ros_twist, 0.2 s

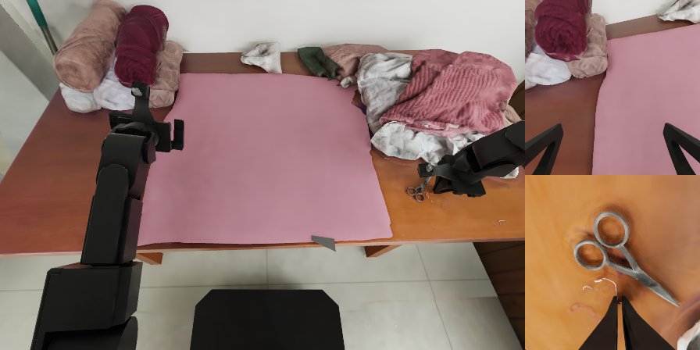R 499 -447 12, 2 1 -100, 100 -10 2, 4. L 611 278 143, 86 10 -51, 0 -98 -18, 99. Base. Camera 219 26 567, 51 0 -86, 0 -100 1

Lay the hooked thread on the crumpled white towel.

right_twist: {linear: {x: -0.001, y: -0.003, z: 0.009}, angular: {x: 0.00, y: 0.00, z: 0.00}}
right_gripper: {position: 0.000}
left_twist: {linear: {x: 0.000, y: 0.000, z: 0.000}, angular: {x: 0.00, y: 0.00, z: 0.00}}
left_gripper: {position: 0.099}
cmd_vel: {linear: {x: 0.000, y: 0.000}, angular: {z: 0.00}}
